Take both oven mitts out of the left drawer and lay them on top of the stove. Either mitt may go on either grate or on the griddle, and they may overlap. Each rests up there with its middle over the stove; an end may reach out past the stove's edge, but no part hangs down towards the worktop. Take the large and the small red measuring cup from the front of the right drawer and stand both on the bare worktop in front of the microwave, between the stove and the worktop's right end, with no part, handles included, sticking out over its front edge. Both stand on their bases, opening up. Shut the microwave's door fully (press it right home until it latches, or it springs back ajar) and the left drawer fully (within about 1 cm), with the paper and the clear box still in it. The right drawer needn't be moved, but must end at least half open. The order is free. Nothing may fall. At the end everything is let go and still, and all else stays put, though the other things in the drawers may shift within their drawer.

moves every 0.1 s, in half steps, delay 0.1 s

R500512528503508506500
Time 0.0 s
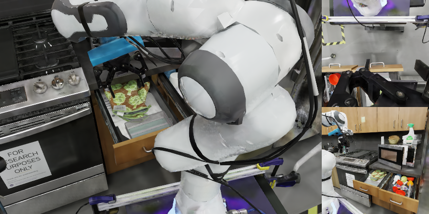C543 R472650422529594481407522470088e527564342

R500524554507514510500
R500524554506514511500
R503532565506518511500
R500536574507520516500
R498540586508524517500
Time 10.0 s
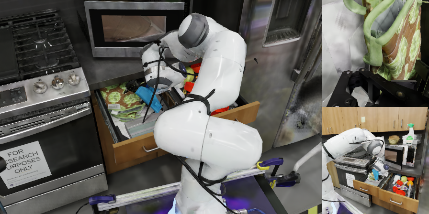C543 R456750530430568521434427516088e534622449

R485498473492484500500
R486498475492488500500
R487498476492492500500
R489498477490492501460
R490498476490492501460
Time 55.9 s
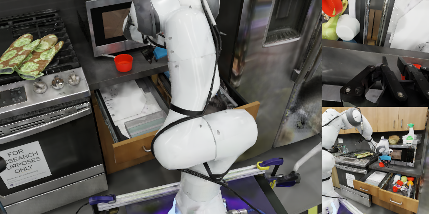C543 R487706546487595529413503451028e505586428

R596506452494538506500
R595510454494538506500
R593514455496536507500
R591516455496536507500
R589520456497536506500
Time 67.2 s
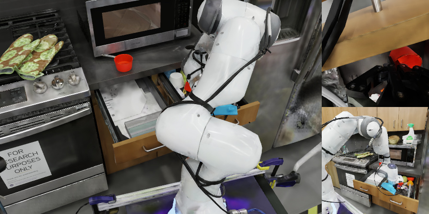C543 R547754509489596526401491490006e547600437

R504504501501500499494
R504502501
hold
hold
hold
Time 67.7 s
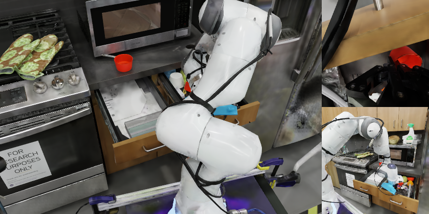C543 R547754509490596527401492490006e547600436

R501474499
R501444499
R499406501
R494372503
R477348511
R466334517496500504494
R458336525494502506494
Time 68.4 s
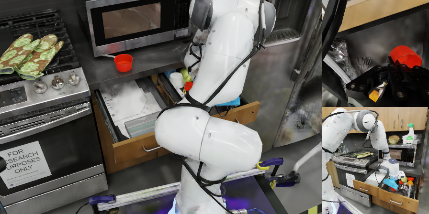C543 R549741515492595530401495489006e540592433

R453342530493502504494
R458368523492502506494
R465392513492504506494
R477430497492504506494
R486460486492504506494
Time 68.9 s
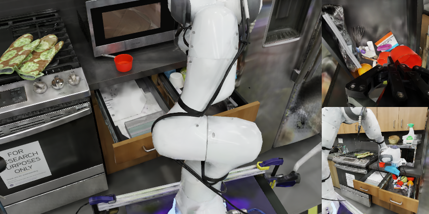C543 R543717525491595531401495488006e527580425

R492480477490504504494
R493488476490504504494
R492488477492502503494
R490488479493502504494
R490486482494502503494
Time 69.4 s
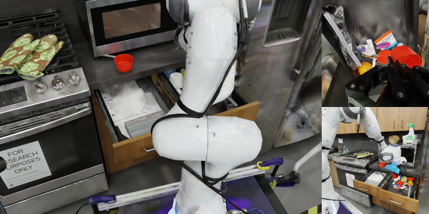C543 R543715525491595529401494489006e526578423

R493486484
R496490487
R497494492
R500500494
hold
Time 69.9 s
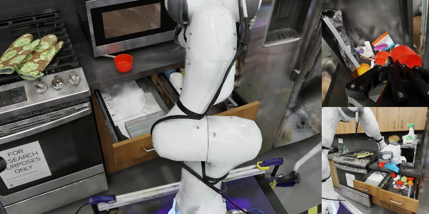C543 R541713523490596527401493490006e526577421

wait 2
R501502504
R501502504
R501502504
R501502504
R501502504
R501502504
R483498525
R462494547500502500494
R445492566
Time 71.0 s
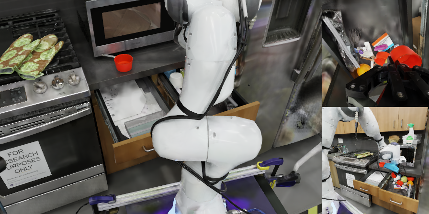C543 R541712523490596527401493490006e525577421

R433494578499504501494
R433498580499506501494
R457506559
R460508559
R459506564
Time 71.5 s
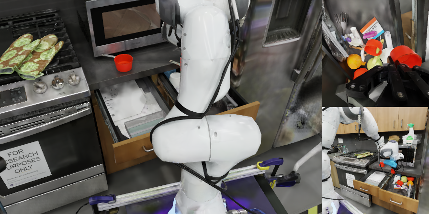C543 R529709535490595528401493491006e520579424

R449502573497506500494
R459504561
R455506562
R453508566
R446508576497504500494
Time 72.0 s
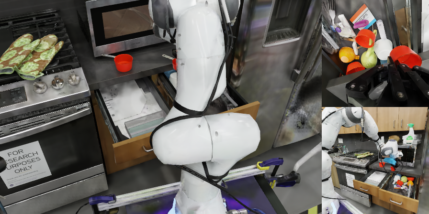C543 R520707544491595528401493493006e516583428

R459510561
R456512564
R452514568497506500494
R445512578497506500494
R457512562
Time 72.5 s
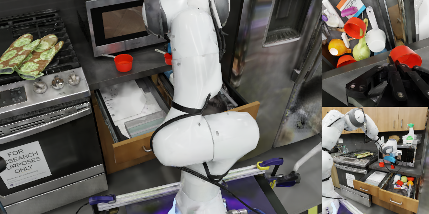C543 R510706555491595528400492495006e511589433

R455514565
R453516569
R445516578497504500494
R459516564
R455526565
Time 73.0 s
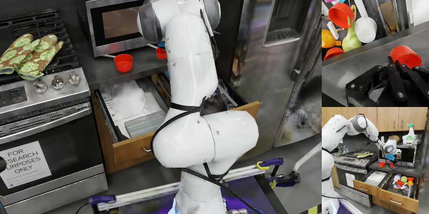C543 R501706565491595528400492496006e507597438

R452532571499504499494
R462530558
R474548542
R489562528
R497560517
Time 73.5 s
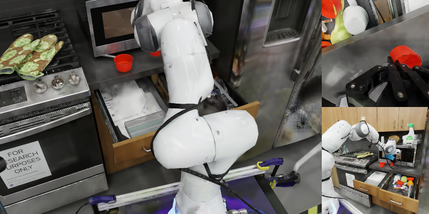C543 R493709573492595529400492497006e505607442

R500552514
R500540514
R500534514
R501524513
R501520513
